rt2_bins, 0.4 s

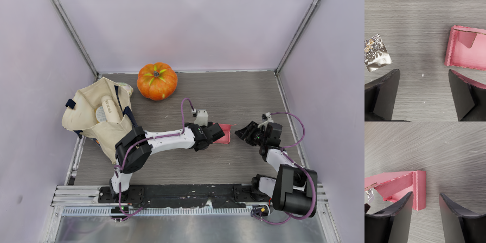R 278 -267 57, 77 34 -54, -9 -78 -62, 40. L 258 -47 79, 70 4 -72, 4 -100 -2, 76. Camera -168 12 962, 50 1 -87, -1 -100 -2

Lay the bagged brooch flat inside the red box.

0 128 128 128 128 128 128 139 129 158 127 130 117 162 35
